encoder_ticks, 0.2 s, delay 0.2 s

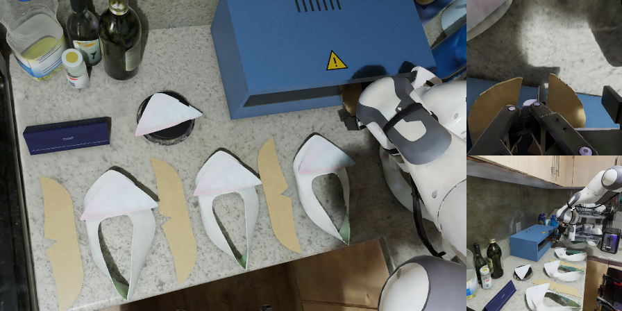R joints -32 39 4 -100 19 150 -65, 645 -319 88, 28 7 -96, -33 94 -3, 62. Camera 301 203 953, 27 -23 -94, -6 -97 22
1689,2489,2088,911,2259,3759,1309,62

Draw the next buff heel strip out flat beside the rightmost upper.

1692,2524,2089,951,2256,3760,1312,58
